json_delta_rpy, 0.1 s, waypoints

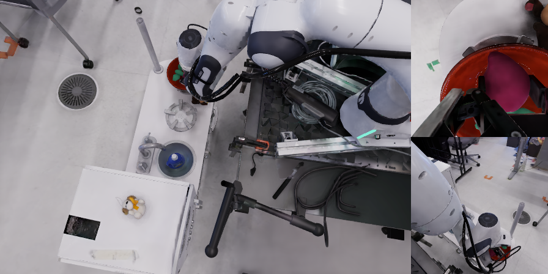R 574 -166 64, 6 -12 -99, 28 96 -10, 53. Camera 396 396 1221, 6 -26 -96, -98 -21 0

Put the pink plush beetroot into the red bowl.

{"arm": {"position": {"x": -0.1, "y": -2.2, "z": -0.9}, "rotation": {"roll": 0.8, "pitch": -0.3, "yaw": 0.2}, "grip": 0.87}}
